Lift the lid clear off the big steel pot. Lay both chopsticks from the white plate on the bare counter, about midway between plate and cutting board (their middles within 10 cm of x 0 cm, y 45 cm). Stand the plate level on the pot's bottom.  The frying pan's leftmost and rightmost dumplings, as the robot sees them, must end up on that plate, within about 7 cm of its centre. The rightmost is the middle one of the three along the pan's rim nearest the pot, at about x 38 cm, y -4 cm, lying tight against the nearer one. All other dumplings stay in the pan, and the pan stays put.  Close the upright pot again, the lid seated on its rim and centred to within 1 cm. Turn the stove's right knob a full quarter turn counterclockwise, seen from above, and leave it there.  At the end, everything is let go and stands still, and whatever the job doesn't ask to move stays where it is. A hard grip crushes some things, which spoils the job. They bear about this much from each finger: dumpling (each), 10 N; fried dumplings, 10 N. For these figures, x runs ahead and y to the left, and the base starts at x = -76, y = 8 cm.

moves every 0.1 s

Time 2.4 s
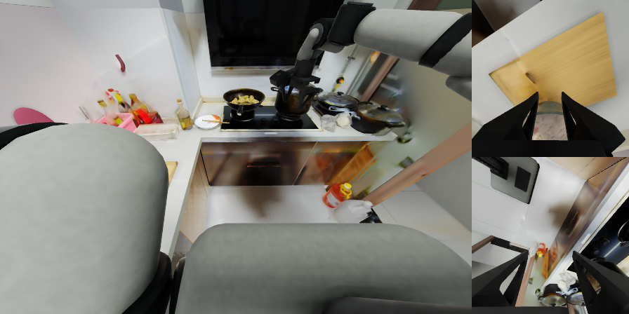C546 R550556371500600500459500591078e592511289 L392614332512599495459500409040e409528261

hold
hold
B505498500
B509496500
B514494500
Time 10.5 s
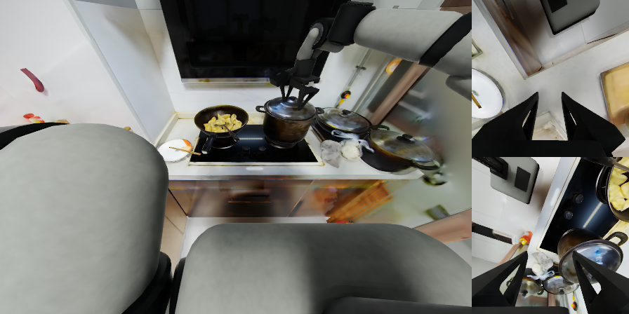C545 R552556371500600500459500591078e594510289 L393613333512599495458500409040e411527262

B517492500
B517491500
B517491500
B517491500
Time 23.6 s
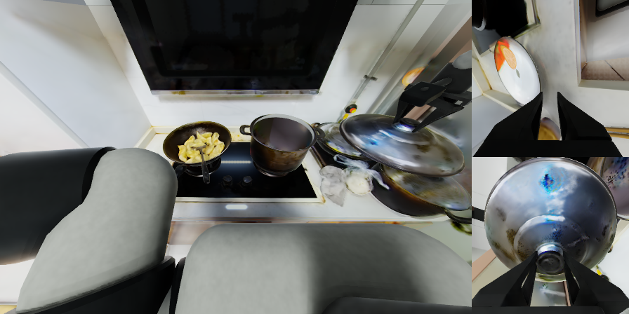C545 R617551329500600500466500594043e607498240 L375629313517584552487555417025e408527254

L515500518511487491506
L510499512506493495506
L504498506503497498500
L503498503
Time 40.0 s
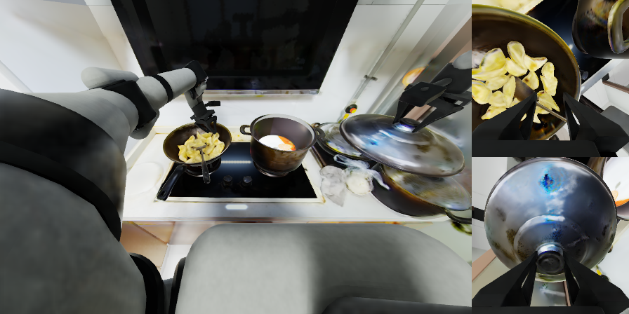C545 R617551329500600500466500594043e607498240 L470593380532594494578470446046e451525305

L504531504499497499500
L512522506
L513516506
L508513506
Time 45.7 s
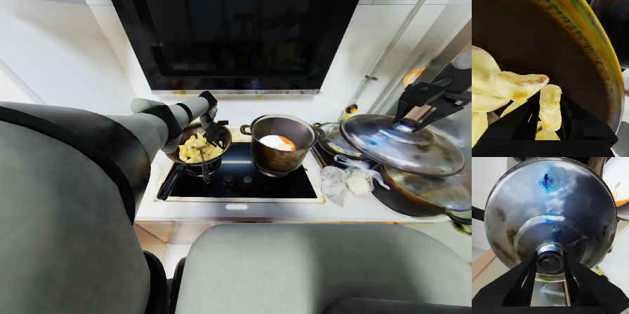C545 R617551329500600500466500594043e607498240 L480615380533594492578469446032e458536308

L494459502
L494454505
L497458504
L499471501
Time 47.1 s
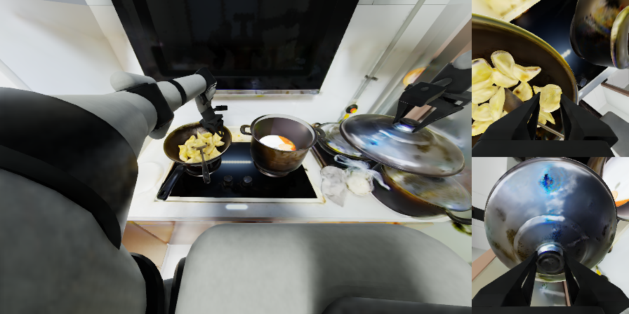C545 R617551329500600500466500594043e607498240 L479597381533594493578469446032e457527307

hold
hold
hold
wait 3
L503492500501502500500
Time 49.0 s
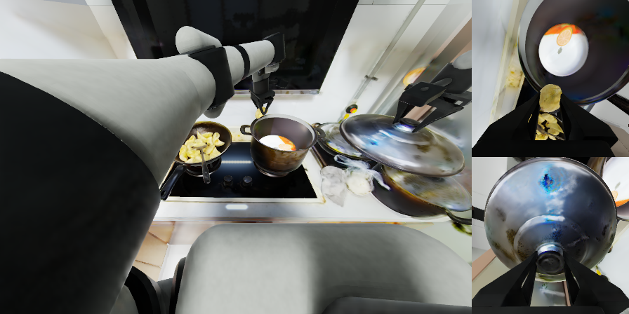C545 R617551329500600500466500594043e607498240 L532570390518598512534505406032e489516306

L570512505508518503500
L556535499504514502500
L542555496501510501500
L521569497499504499500
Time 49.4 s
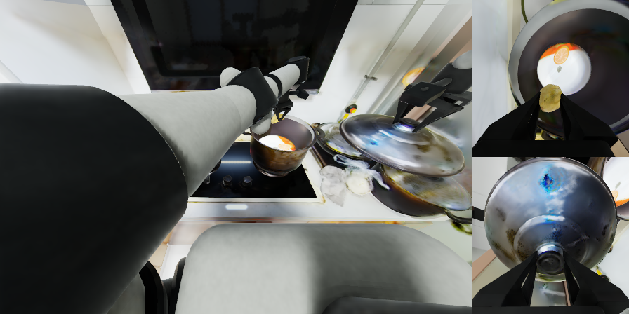C545 R617551329500600500466500594043e607498240 L551583392517597517517514402032e503525305

L511572497
L506568498
L508564498
L509552498e506547498
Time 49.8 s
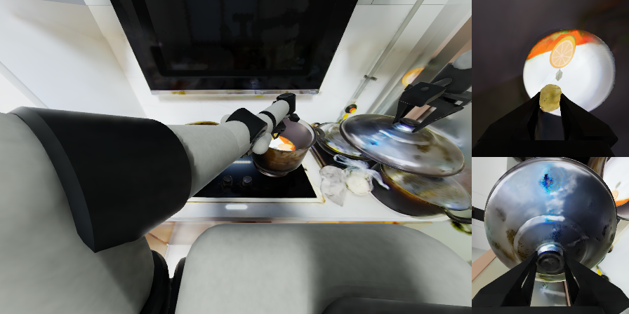C545 R617551329500600500466500594043e607498240 L550609393516597517518514403032e504542307

L510544495
L511529495
L510518497
L509506499500501498513
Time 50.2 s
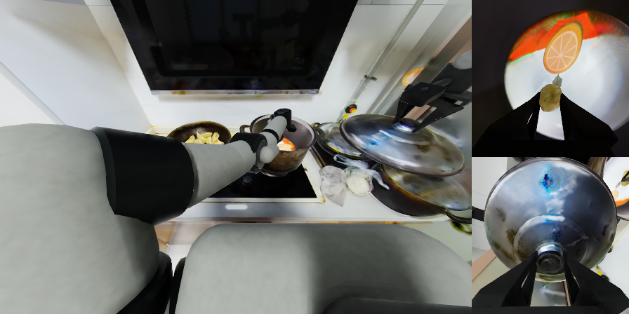C545 R617551329500600500466500594043e607498240 L551620392516597516517513402032e506552305

L508500499500501498513
L506499498499501498508
L503499500
hold
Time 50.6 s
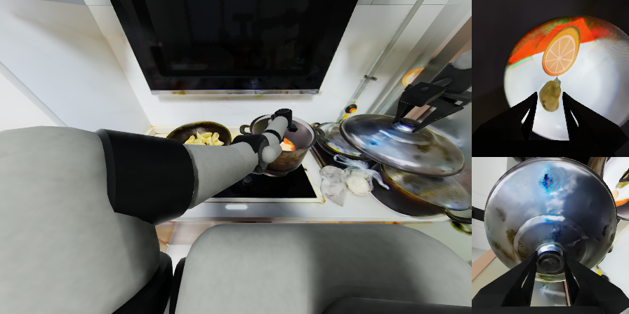C545 R617551329500600500466500594043e607498240 L552620392517597516516513402044e508553305

L503500500
L502500499
hold
hold
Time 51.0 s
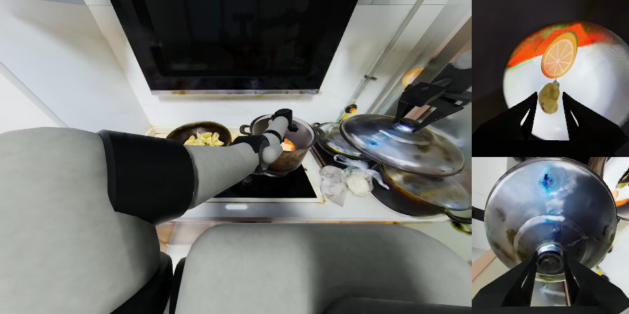C545 R617551329500600500466500594043e607498240 L554620391519597515516512402044e508553305

hold
hold
hold
hold
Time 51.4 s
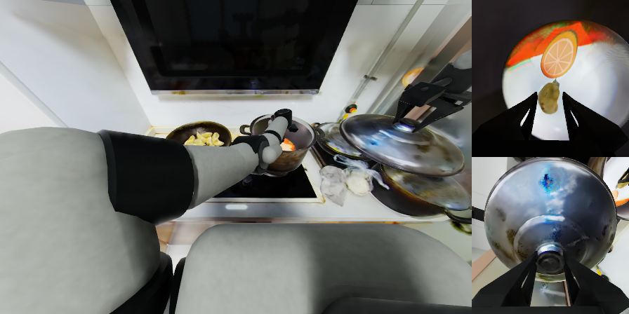C545 R617551329500600500466500594043e607498240 L553620391519597515516512402044e508553305

hold
hold
L499491500
L499483500499501501500
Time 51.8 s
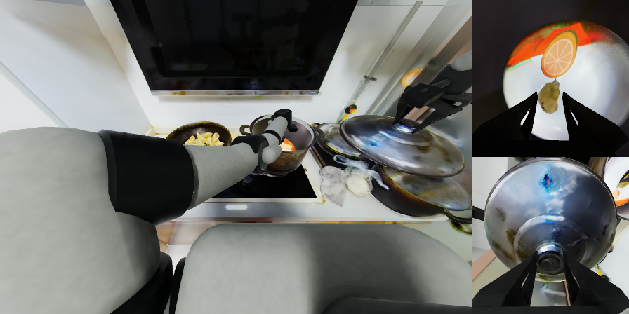C545 R617552328501600499466501594043e607498240 L553619391519597515516512402044e507552305

R499497501e500501499 L498461500498503501500e484494507
R499498502e499506499 L498445499497505501500e480492509
L491436502497506502500
R501504498 L485436505497505503500
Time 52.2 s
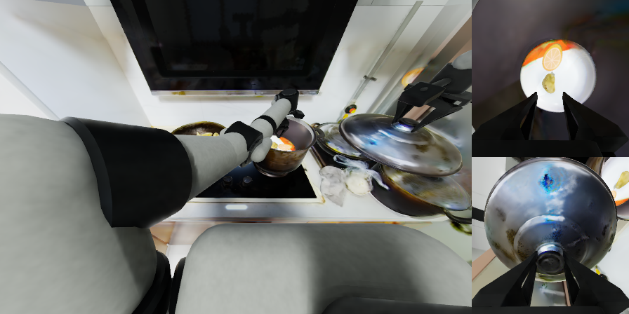C545 R616551329500600501466499594043e607498240 L553601390519598508509507401044e502548307

R501501498 L487437502497507503500
L489436498497510502500e491459503
L471451495498514503500e461463507
L451466494500517506500
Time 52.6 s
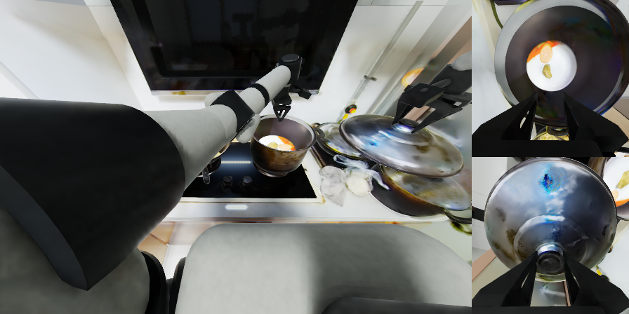C545 R617552329500600500466500594043e607498240 L547576386515599499488501401044e492532309

L430486495501517507500
L421497496502518507500
L424502492503520507500
L429503490502520507500
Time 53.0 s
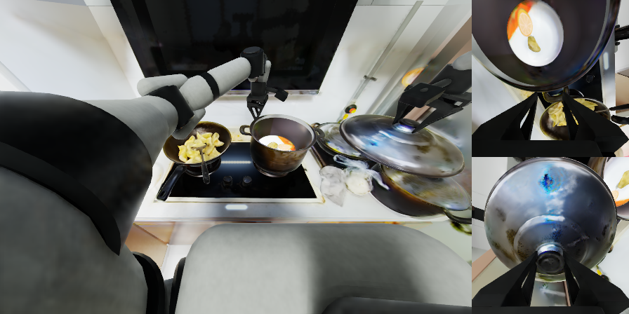C545 R617552329500600500466500594043e607498240 L523573383507600499463502407044e466529310

L429506488501520507500e444486481
L430506487501521506500e450482477
L431500490503521506500
L433496490504521505500
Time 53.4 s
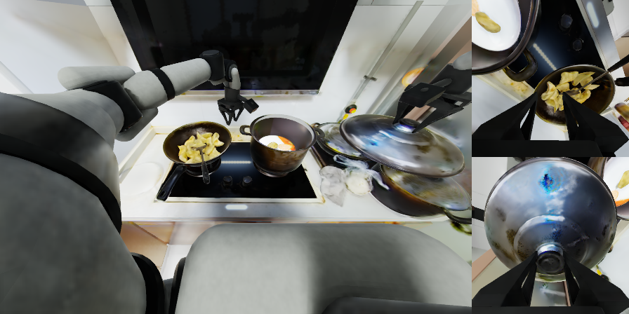C545 R617552329500600500466500594043e607498240 L492575377495600499433496426044e444524301

L435502489503520505500
L435505490502520505500e476484476
L435513491501520505500e483486480
L435513494502518505500
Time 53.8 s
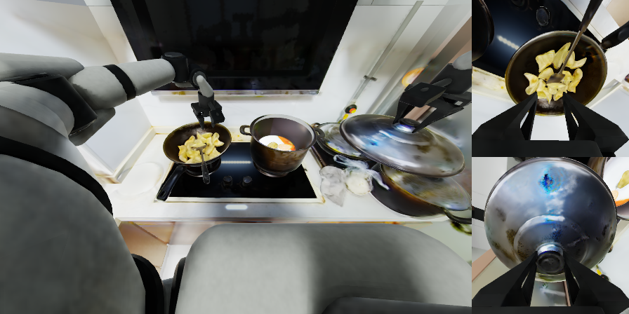C545 R617552329500600500466500594043e607498240 L469579372488599502415491448044e434519293

L437517500503516504500
L439527501501516503500
L442537500499515503500e496517503
L446540501499514503500e498521506
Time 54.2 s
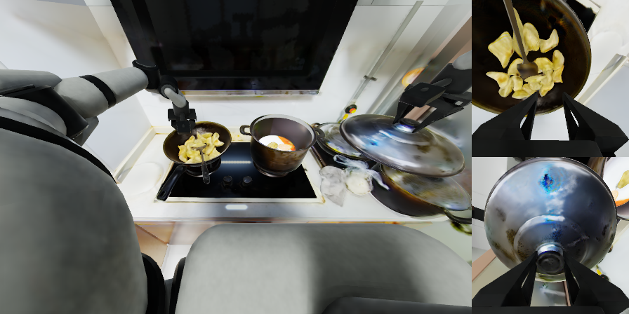C545 R617551329500600500466500594043e607498240 L439587373482598510405485471044e430524291

L465537506500509501500
L485539509499505499500
L498537508498504498500
L503532507498502498500
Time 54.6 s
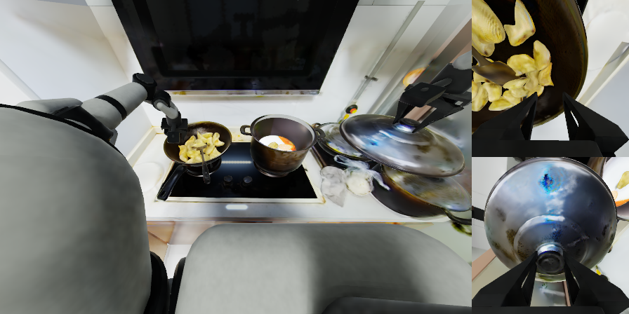C545 R617551329500600500466500594043e607498240 L430599377480597511404483477044e431533295

L505522506
L505517505
L504512502
L505508500
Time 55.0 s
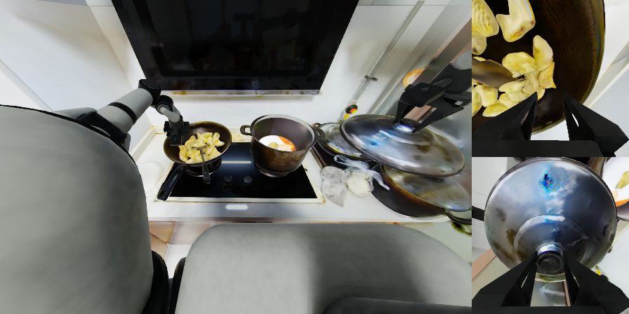C545 R617551329500600500466500594043e607498240 L430603379480597511404483478044e434537298

L505505499
L504504499
L503504499
L503503499
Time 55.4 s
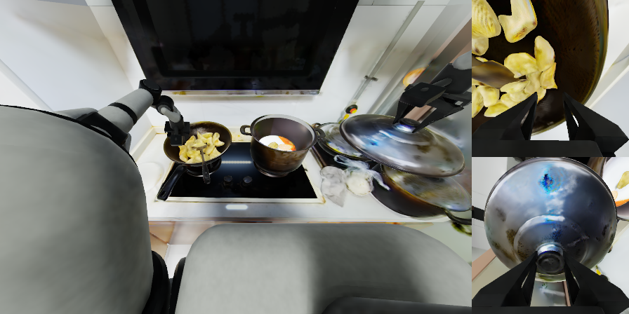C545 R617551329500600500466500594043e607498240 L431604379481598511404484478044e434537298

L502504499
L501503500
L501502500
hold
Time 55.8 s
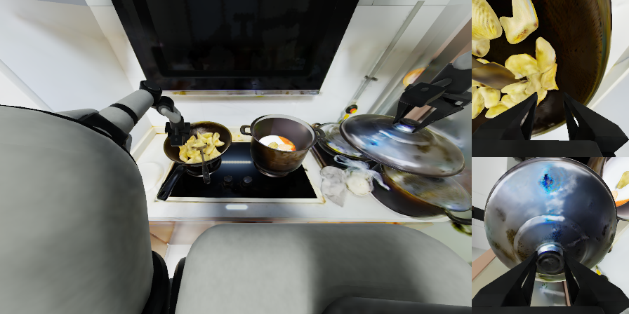C545 R617551329500600500466500594043e607498240 L431604379482598511404484478044e434537298

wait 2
L500505500
L500510499
L500516498
L500518499
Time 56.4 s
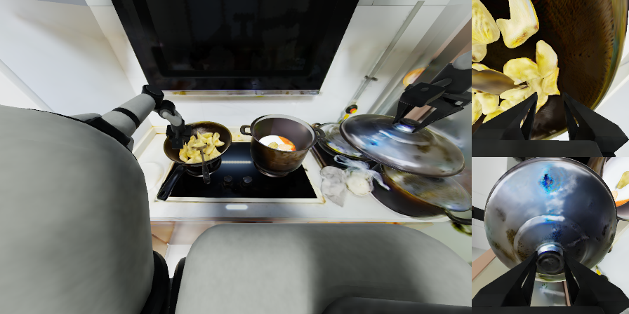C545 R617551329500600500466500594043e607498240 L431608378482598510403485479044e434539298

L498515501
L498512502501501500500
L501509502
L502509500e503498502
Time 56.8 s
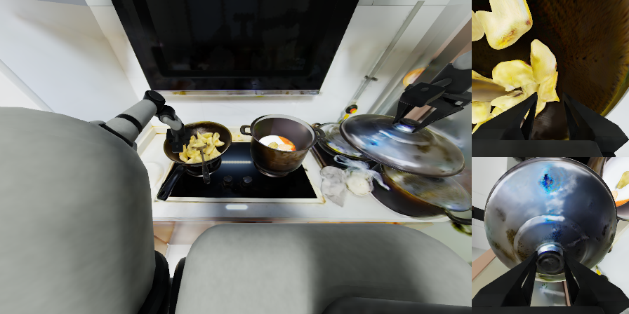C545 R617551329500600500466500594043e607498240 L430613378483598511403485479044e434543298

L502508501e504496502
L498505503
L497502505
L499505503
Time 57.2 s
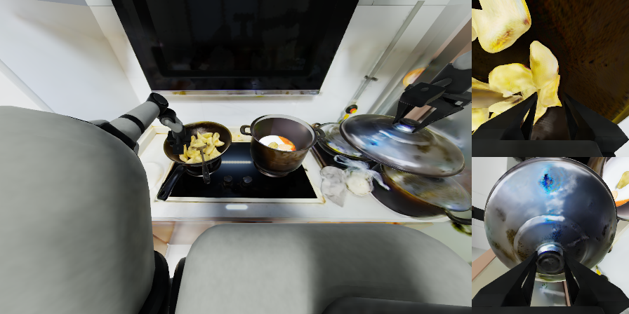C545 R617551329500600500466500594043e607498240 L430615378482598511403485480044e435543299

L499506502
L499508500
L500506500500499500494
L500505500500500500494e502497501
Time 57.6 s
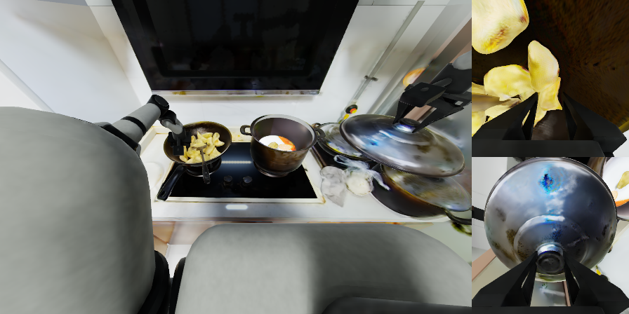C545 R617551329500600500466500594043e607498240 L429618378483598511403485479040e435544299

L499505501e503497502
L499504501
L499503501500499501495
L499502501500499501495
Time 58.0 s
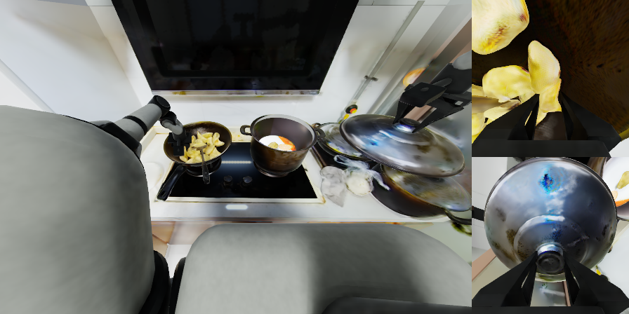C545 R617551329500600500466500594043e607498240 L429618379483598511403486479035e436543299

L499502501
hold
hold
hold
hold
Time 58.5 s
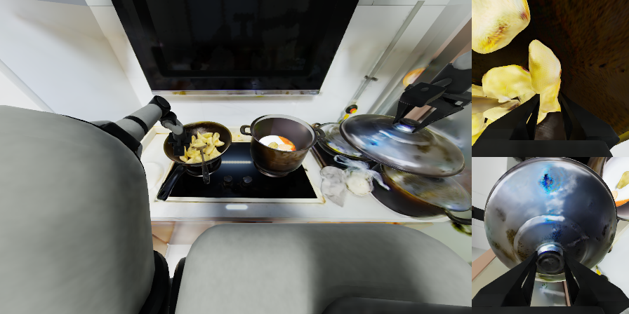C545 R617551329500600500466500594043e607498240 L430618379483598511403485479034e436543300

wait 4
L498494500
L498488501
L498475501
L500461502
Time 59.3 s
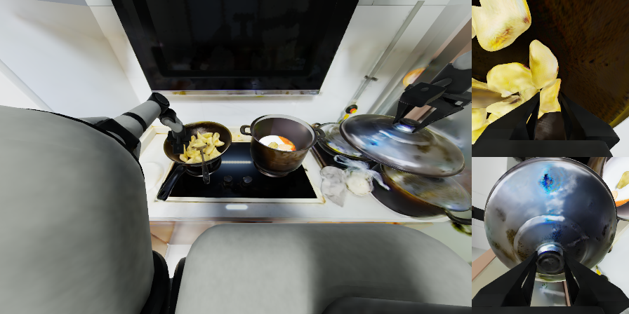C545 R617551329500600500466500594043e607498240 L430614379482598510403485479034e437540300

L501457503
L499460502
L499473499
L499482499
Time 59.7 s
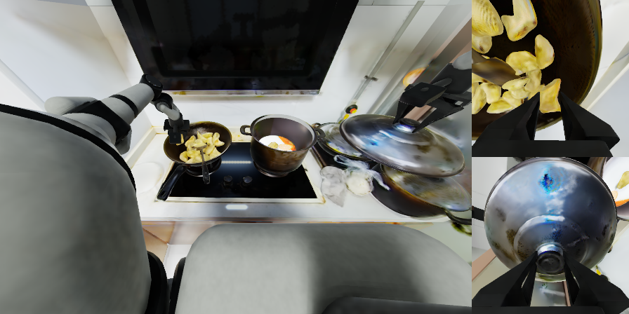C545 R617551329500600500466500594043e607498240 L431601380482598511403485479034e437532300

L498491499
L498496499e502493499
L499498499e501494499
L502497501
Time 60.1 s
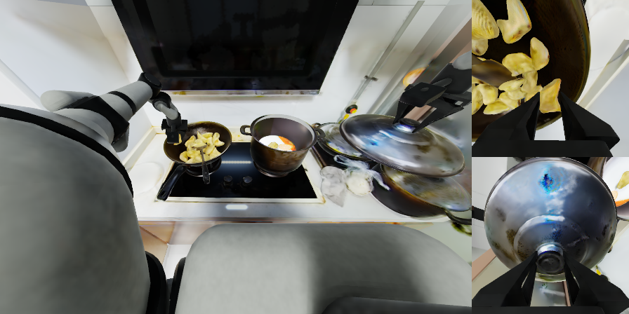C545 R617551329500600500466500594043e607498240 L429600378480598510404483479034e437530299

L504496503
L504497502
L503498501
L502499501
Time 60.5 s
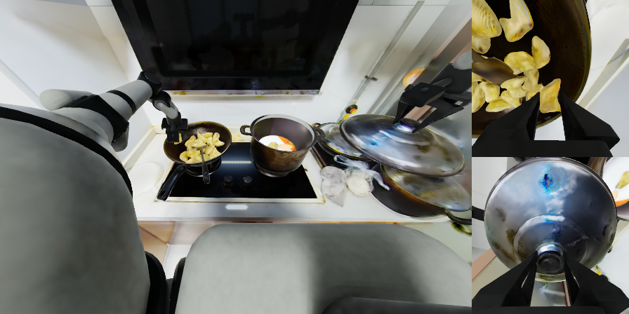C545 R617551329500600500466500594043e607498240 L429599379481598510404484479034e437530299

L502500501
hold
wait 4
L506495498500498499500
L512489495500497499500
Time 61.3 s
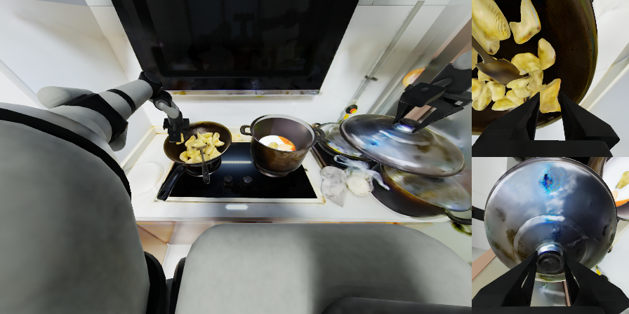C545 R617551329500600500466500594043e607498240 L433599378484598510403487478034e437527298

L523472492500493500500
L531459488500489499500
L539450488501487499500
L541449488501486498500
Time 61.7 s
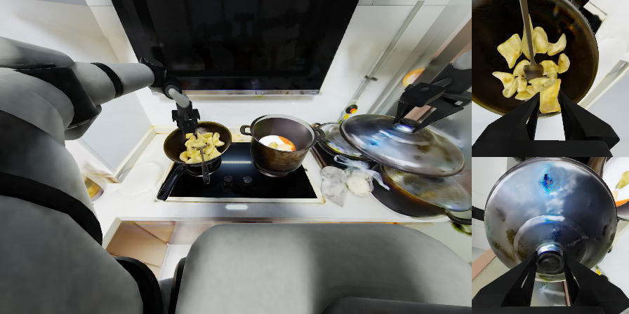C545 R617551329500600500466500594043e607498240 L447587373486599507407490466034e437516293

L546457489500485498500
L550466491499483498500
L558478495498482497500
L564486499498482496500
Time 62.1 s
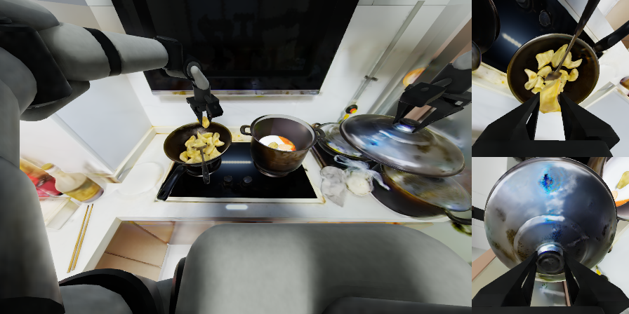C545 R617551329500600500466500594043e607498240 L468572370491600503418495443034e440506289

L568495501498482495500
L568501502497481495500
L568502503497481496500
L569502503497481496500
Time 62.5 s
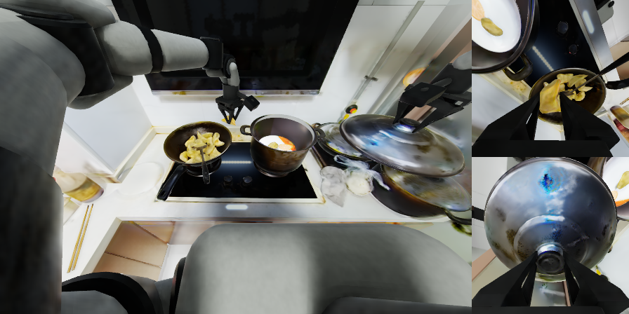C545 R617551329500600500466500594043e607498240 L498571372499600499441499419034e452505295

L571501503497481495500
L570500504498481494500
L570502504498481494500
L571503505498480494500e557509512
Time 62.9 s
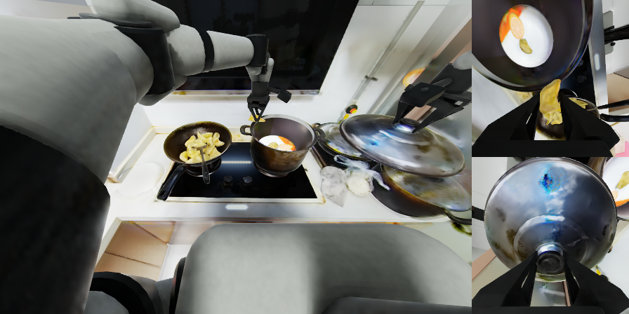C545 R617551329500600500466500594043e607498240 L526570375507600499467501406034e470508301

L570510503497481494500e561514509
L570513502497482494500
L556532501498487495500
L539551499498491497500
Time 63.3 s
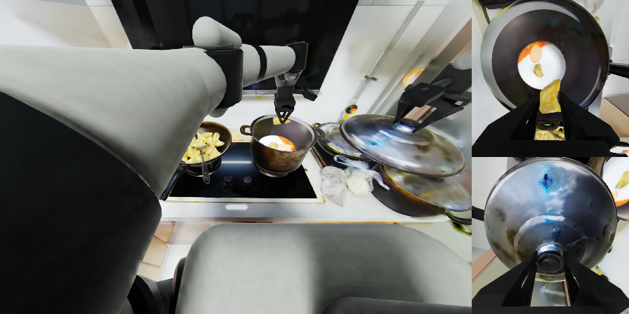C545 R617551329500600500466500594043e607498240 L551577376516599500489502401034e491515304

L518567497497495499500
L505571498
L501571498
L501572498
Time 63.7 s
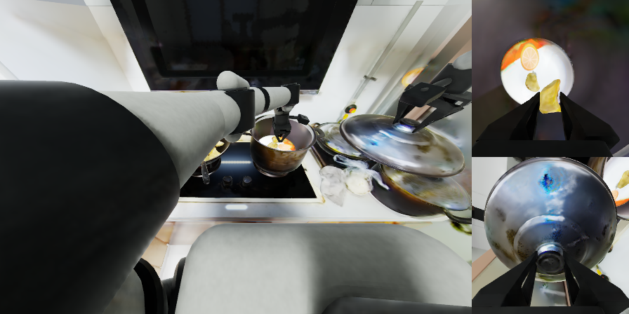C545 R617551329500600500466500594043e607498240 L552603377516599500493501400034e497528306

L503559496
L505547494e508528501
L505531496e504520501
L502523496
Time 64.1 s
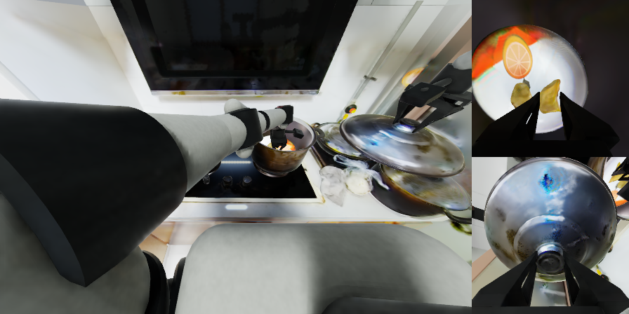C545 R617551329500600500466500594043e607498240 L553618377516599500493501400034e501537306

L501514496499500499511
L500506498500500500511
L500503498499500500507
L499503499
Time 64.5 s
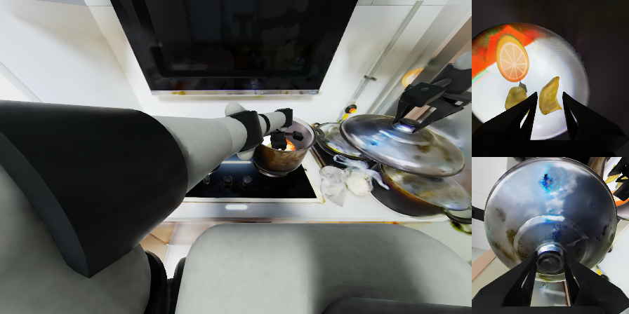C545 R617551329500600500466500594043e607498240 L554620377516599500493501400044e501539306

L498504499
L498504498
L500503498
L500502498
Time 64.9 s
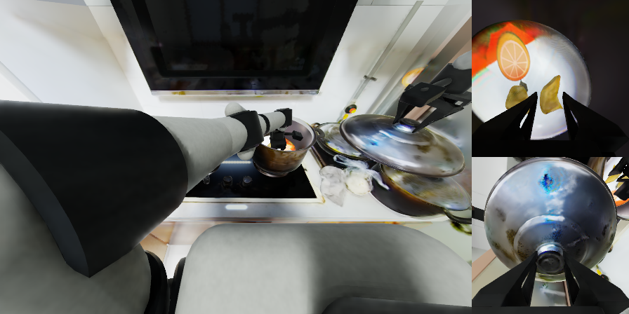C545 R617551329500600500466500594043e607498240 L554620377516599500493501400044e501539306

L500503498
hold
L499502499
hold
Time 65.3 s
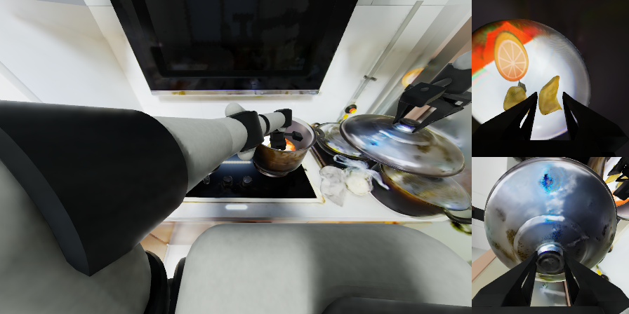C545 R617551329500600500466500594043e607498240 L554621377516599499493500400044e501538306

hold
L500491500
L500482500
L498459503
L495443504
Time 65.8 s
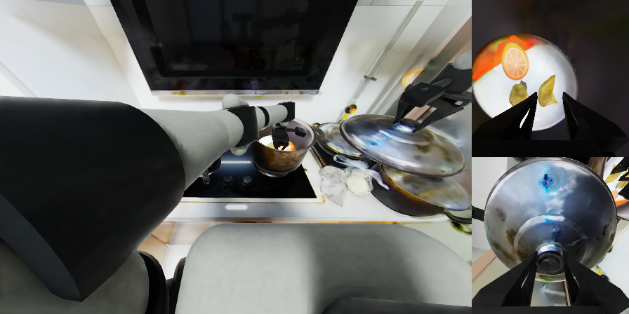C545 R617551329500600500466500594043e607498240 L555611375518598497492498400044e498534306

L494432506
L493430506
L490433501502502502500e481468498
L489435496503505502500e476469497
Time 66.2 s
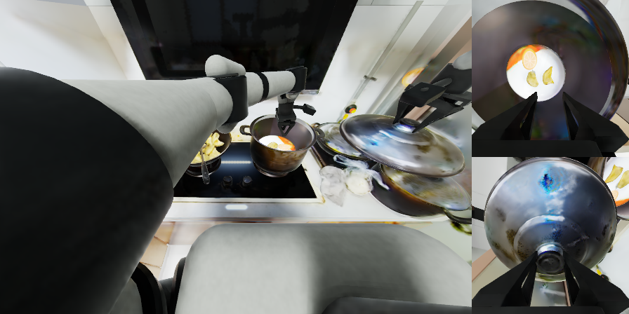C545 R617551329500600500466500594043e607498240 L553584374516599497489499401044e490520306

L474452484505515504507
L461468473506523506507
L448488463507530507511
Re495497501 L442498461508532508508
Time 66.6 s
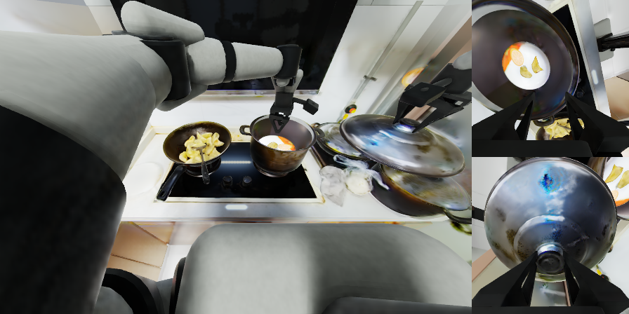C545 R617551328500600500466500594043e607498240 L539574360508600500452503413055e468509302

R493501506e494496505 L443501459508533508512
R485499514 L446500460509534507509
R466500527 L448500460509535506512
R454502536502498501490 L448502460509535507508
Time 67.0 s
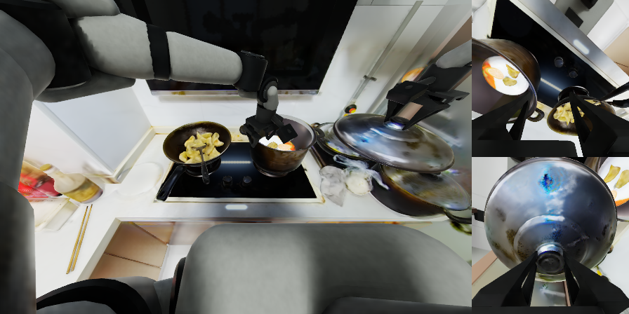C545 R613552332501600498468502595043e605496243 L521576343499600507417503444068e448501290

R443503543502496501490 L458514468508536505505
R442505544501496500490 L468525476507537504500
R442508544501496500490 L483545491505535502507
R443507544501497501490 L497559500502534500507
